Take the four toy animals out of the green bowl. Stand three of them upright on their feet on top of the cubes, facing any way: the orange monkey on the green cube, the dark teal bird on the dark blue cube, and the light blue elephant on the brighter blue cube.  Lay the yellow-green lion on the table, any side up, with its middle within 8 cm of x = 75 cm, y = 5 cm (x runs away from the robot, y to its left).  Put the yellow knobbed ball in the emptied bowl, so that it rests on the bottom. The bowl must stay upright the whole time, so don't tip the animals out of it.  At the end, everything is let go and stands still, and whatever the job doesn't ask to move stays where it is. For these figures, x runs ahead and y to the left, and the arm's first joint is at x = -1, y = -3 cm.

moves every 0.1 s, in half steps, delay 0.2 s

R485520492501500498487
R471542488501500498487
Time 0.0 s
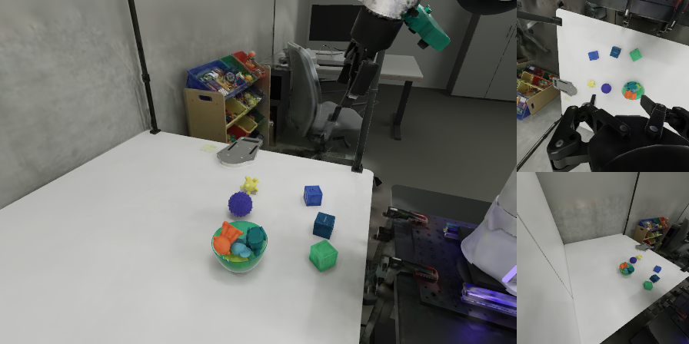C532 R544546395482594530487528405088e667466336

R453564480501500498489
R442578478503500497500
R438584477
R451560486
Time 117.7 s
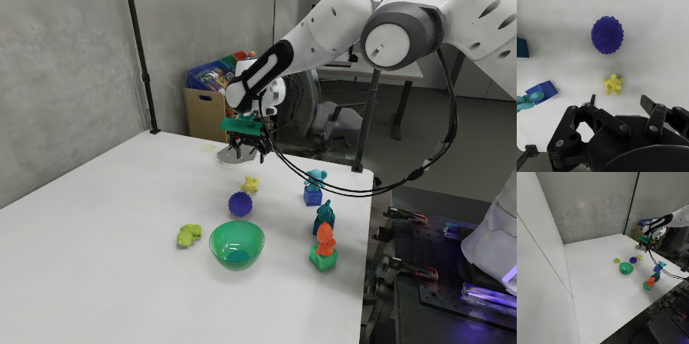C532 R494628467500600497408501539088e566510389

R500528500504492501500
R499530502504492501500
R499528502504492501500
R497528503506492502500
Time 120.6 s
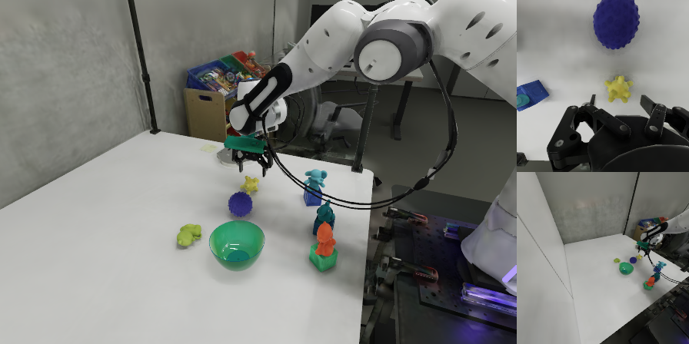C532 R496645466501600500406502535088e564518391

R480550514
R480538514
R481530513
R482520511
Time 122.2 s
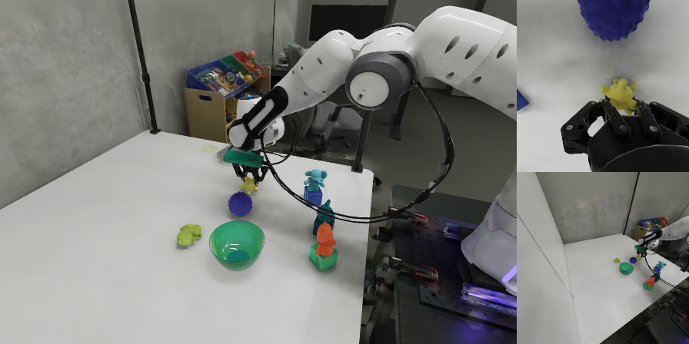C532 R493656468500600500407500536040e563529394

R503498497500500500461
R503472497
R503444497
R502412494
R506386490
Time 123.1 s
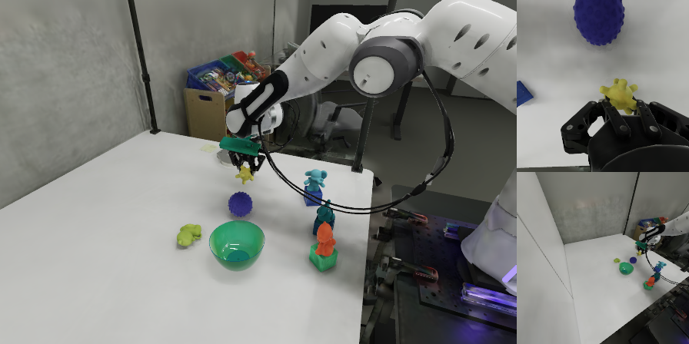C532 R488640468496600501407496536039e564519391

R536426390498500490490
R543446412499500492490
R541448417501500493490
R540448418501500493490
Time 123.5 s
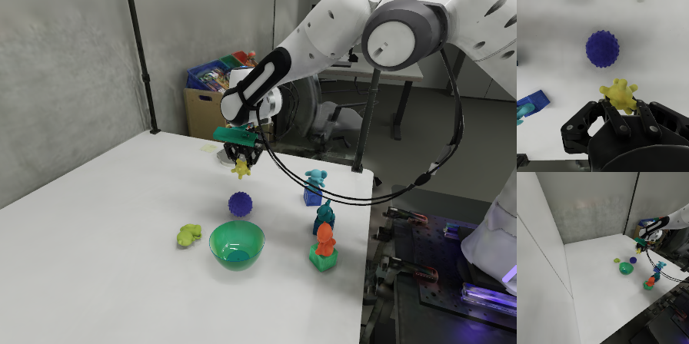C532 R487630455497600499407498536039e564507384

R536442414502500494490
R534448428504500495490
R532450424504500495490
R535454418507500495490
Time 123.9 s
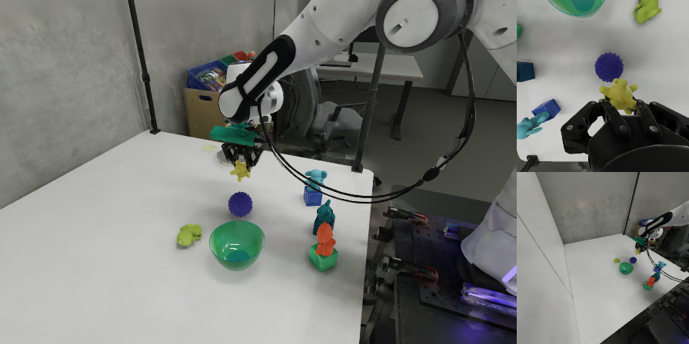C532 R487625443498600498407499536039e566500377

R533456411507500495490
R534462426507500495490
R533468423505500497490
R533474420505500497490
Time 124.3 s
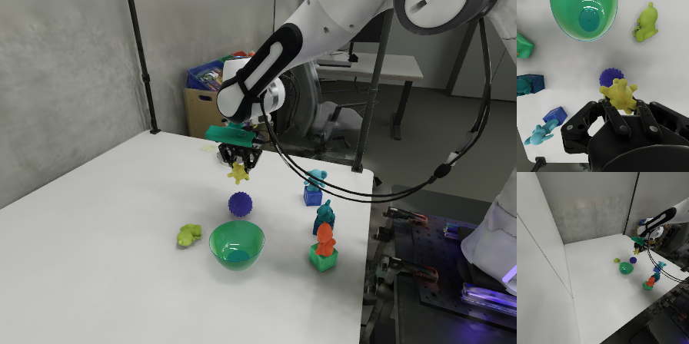C532 R486620432498600498407499536039e567493371

R533478411505500497490
R532480427505498497490
R531486423505498497490
R530492420505498497490
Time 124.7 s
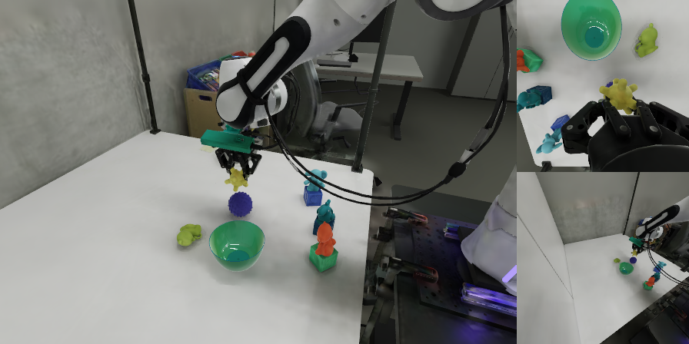C532 R485619420499600498407499537039e569489365

R530496412505500497490
R529496427505498497490
R526498425e524468476
R526502422e523470477
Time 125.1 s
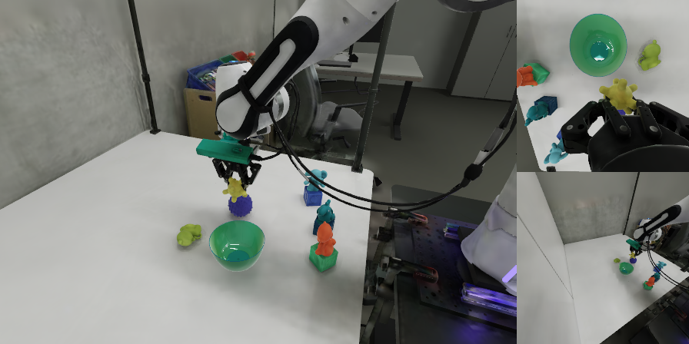C532 R485620408499600498407500537039e570487361

R524506415
R525502429
R525516432
R526526440
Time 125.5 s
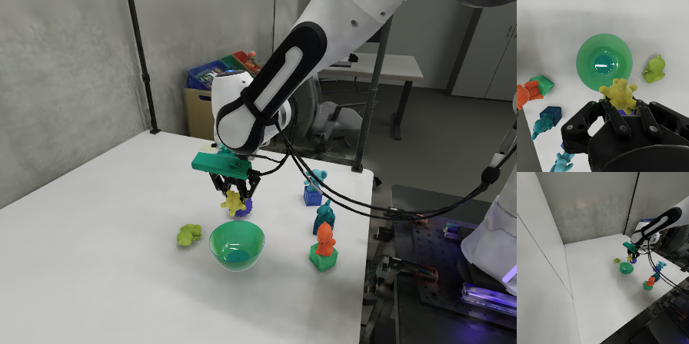C532 R484623396500600499407500536039e570487357

R524532446
R521534455
R518528468
R516528482
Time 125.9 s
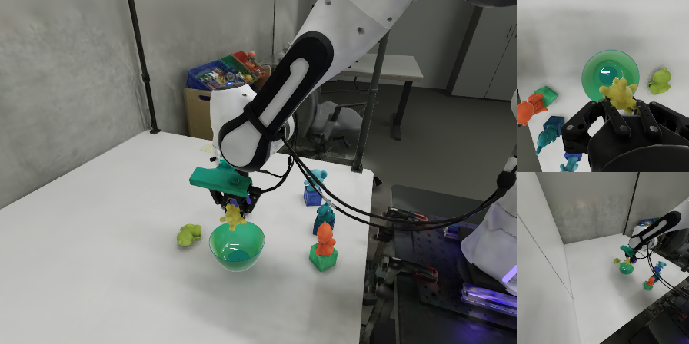C532 R485627387500600498407500536039e569487354

R516528490
R517526496
R515524498
R514522496
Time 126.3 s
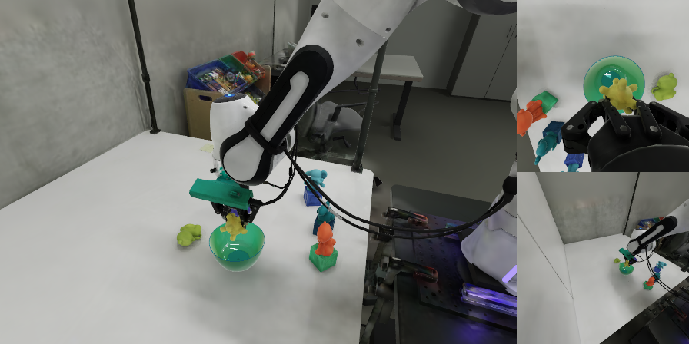C532 R486632385500600499407500536039e567489353

R511520496
R510520495
R508518494
R507512495
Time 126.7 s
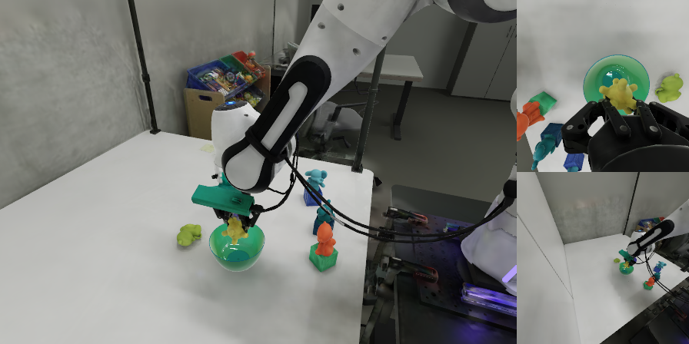C532 R486635385501600500406501535039e566491353

R505508497
R504502498
R504500498
R504500498
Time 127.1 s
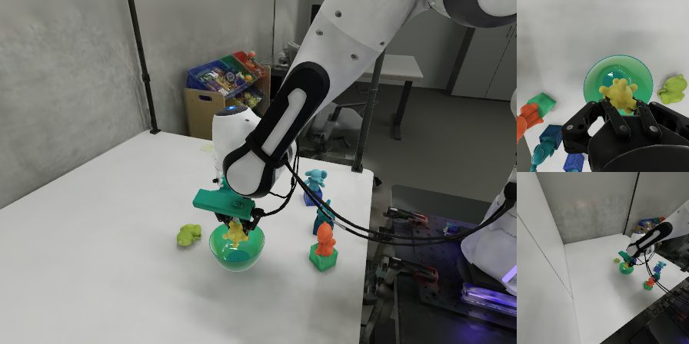C532 R487637385501600500406501535039e566492353

R504500498
R504500498
R507500498
R507500498
R507500498
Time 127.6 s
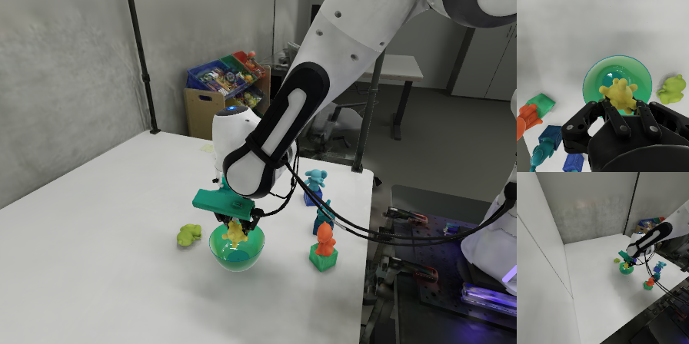C532 R486637385500600500407500536039e565492353

R507498498
R504496498
R503496500
R501494498
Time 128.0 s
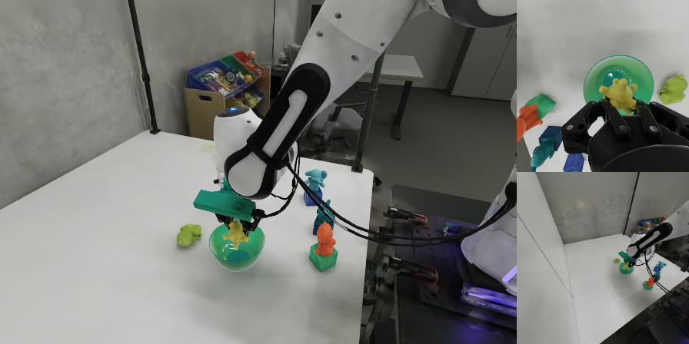C532 R487637385500600501407500536039e565492353

R501494498
R497516503
R493538508
R493558508
R492574509
R489580509
R483578507
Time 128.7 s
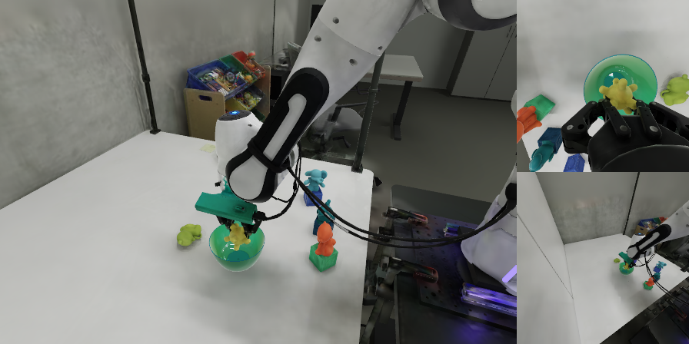C532 R488641385500600500407500536039e564494354

R479568506
R479558506
R478546507
R479536506
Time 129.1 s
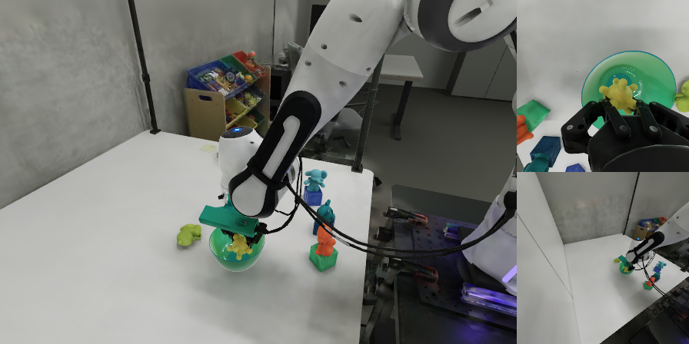C532 R489650385501600501407500537039e561499355

R481526507499498502520
R481520507499498502520
R482518505499496502520
R482516505500496500514
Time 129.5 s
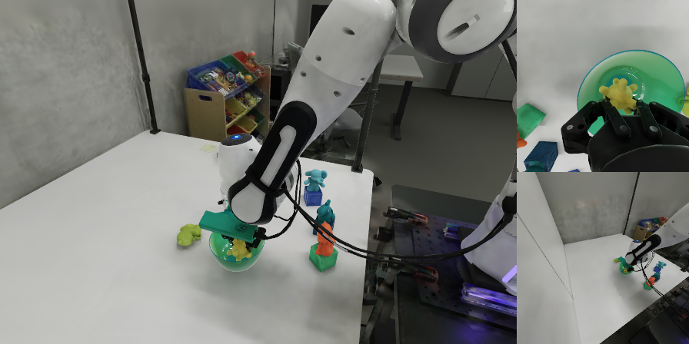C532 R488653385500600501407500538045e560502355

R483492504500496500505
R485466505
R489434504498496499529
R497404503498496499529
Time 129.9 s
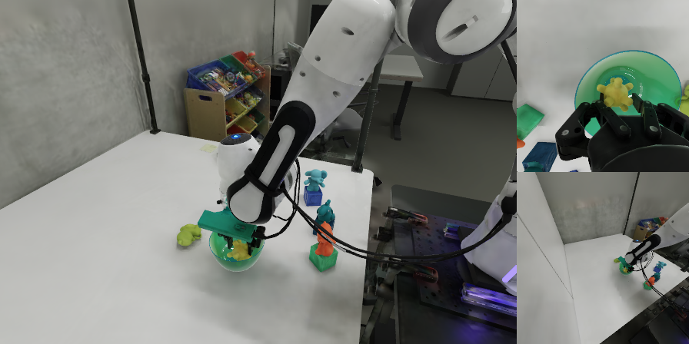C532 R487652385499600501407499537059e560501355

R506368502498496496526
R514344499500496494517
R524348497501496493508
R531364495501496493500
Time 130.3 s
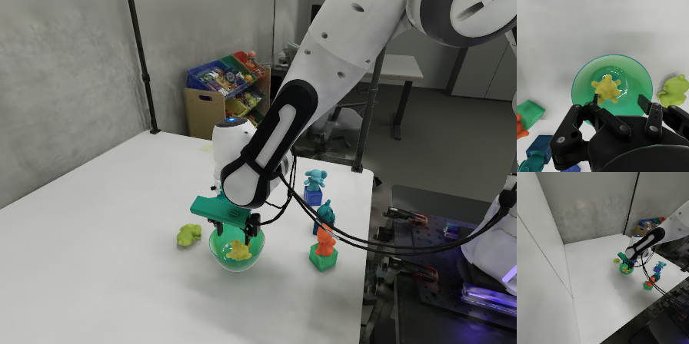C532 R483641386497600500407497538084e563496355

R537412495502498491500
R537454498502498491500
R535484499504498490500
R530498502505498491500
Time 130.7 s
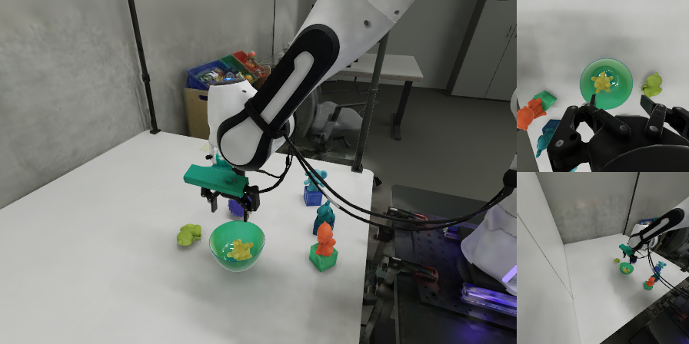C532 R482621385496600498407497536088e571485353

R526498504505500491500
R521496503504500493500
R517494502502500494500
R510492501
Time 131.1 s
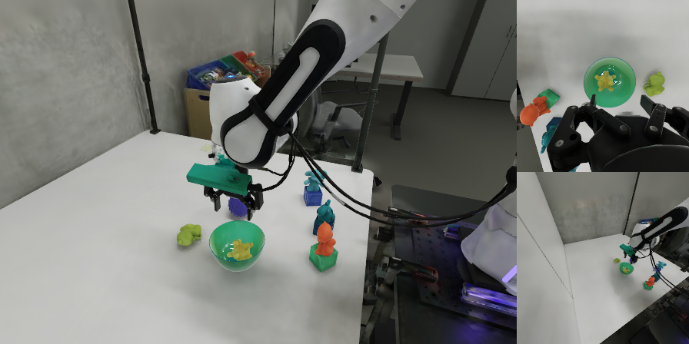C532 R485622385499600500407499536088e572483353

R506492500
R503494500
hold
hold
